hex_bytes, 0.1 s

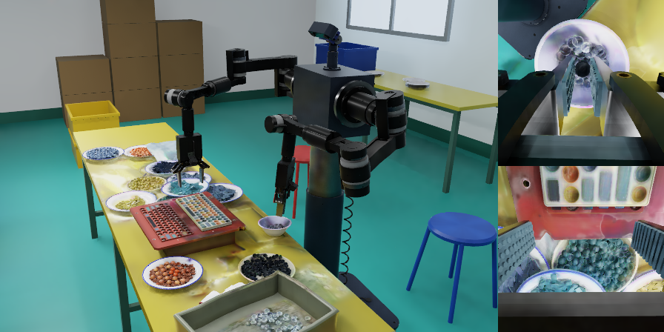R -234 755 1854, 0 100 1, -89 0 -45, 83. L 118 801 1698, -9 100 3, -36 -1 -93, 14. Camera 899, 0 34 94, 100 0 0

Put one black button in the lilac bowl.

8008008008008008000007F5811842800800800E06
